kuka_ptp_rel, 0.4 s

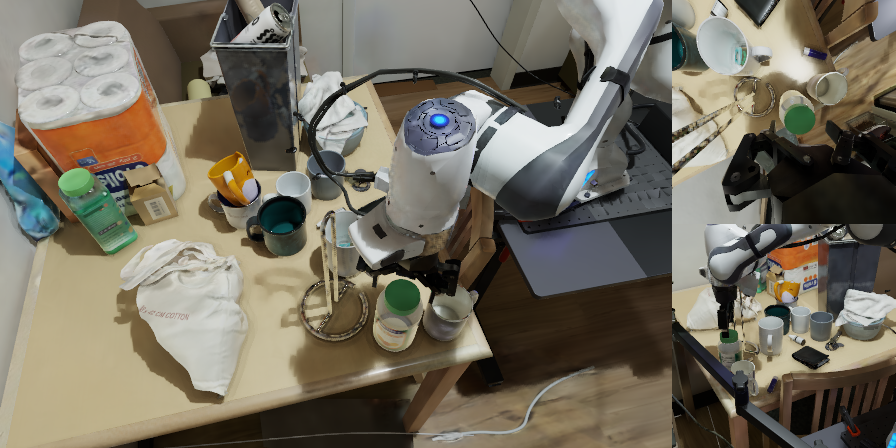R joints 23 18 8 -109 -3 126 -29, 530 319 176, -1 0 -100, -87 50 1, 87. Camera 692 619 802, -11 -58 -81, -98 19 -1

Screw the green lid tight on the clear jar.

PTP_REL {A1 0.10, A2 1.52, A3 -0.03, A4 -1.15, A5 -0.35, A6 2.62, A7 0.33}
GRIP(87.6)
